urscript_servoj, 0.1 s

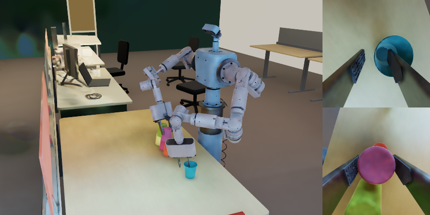R joints -29 100 28 -62 66 84 -45, 365 81 143, -11 41 -90, 96 26 0, 63. L joints -129 -53 144 -91 -73 93 77, 381 388 77, -28 -23 -93, -86 50 13, 44. Camera 992 1674 932, -33 -88 -34, -94 35 0
servoj([-0.5082, 1.7487, 0.4957, -1.0773, 1.1470, 1.4662, -0.7771]) # right
rq_move(60) # right
servoj([-2.2498, -0.9229, 2.5116, -1.5949, -1.2667, 1.6306, 1.3388]) # left
rq_move(119) # left

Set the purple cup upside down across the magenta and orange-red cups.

servoj([-0.5090, 1.7487, 0.4951, -1.0769, 1.1470, 1.4654, -0.7771]) # right
rq_move(116) # right
servoj([-2.2461, -0.9248, 2.5109, -1.5902, -1.2659, 1.6262, 1.3427]) # left
rq_move(117) # left
